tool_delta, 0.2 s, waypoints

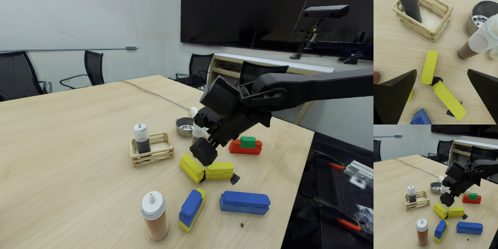R 67 293 302, -39 86 32, 60 -2 80, 86. Camera 421, 2 57 82, 100 -4 0

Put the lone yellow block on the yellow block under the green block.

R502475497499504508501
